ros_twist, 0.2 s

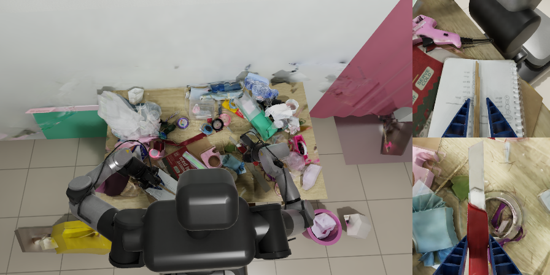R 382 -252 62, 31 28 -91, 67 -74 0, 26. L 232 204 52, -37 -59 -72, -84 54 0, 21. Camera -19 -33 1363, 36 -1 -93, -5 -100 -1

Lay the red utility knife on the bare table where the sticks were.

right_twist: {linear: {x: 0.000, y: -0.003, z: 0.036}, angular: {x: -0.01, y: 0.00, z: 0.01}}
right_gripper: {position: 0.000}
left_twist: {linear: {x: 0.014, y: 0.020, z: 0.057}, angular: {x: 0.00, y: 0.00, z: 0.00}}
left_gripper: {position: 0.020}
